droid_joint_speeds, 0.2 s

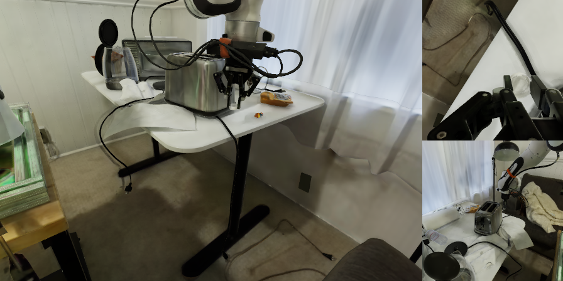R joints -16 28 -6 -115 7 143 -57, 559 -230 76, 0 2 -100, -51 86 1, 28. Camera 105 -653 279, 58 67 -47, 77 -64 3

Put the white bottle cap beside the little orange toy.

[0.01, 0.42, 0.08, 0.50, -0.04, -0.04, -0.17, 1.00]
